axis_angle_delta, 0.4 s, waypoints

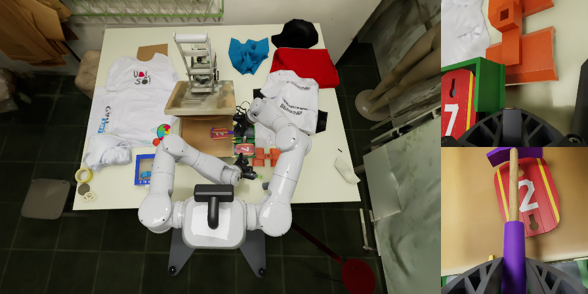R 474 -95 157, -16 50 -85, 96 -11 -24, 19. L 316 -162 94, 52 -43 -74, -82 -1 -57, 10. Camera -15 -31 1343, 32 2 -95, 2 -100 -1

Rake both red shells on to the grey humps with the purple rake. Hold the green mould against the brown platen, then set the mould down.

right position: -0.2 1.1 0.1; rotation: 0.86 -0.19 0.47 0.5; gripper: 0.0
left position: -0.2 0.3 -0.2; rotation: 0.61 0.76 0.22 0.6; gripper: 0.0
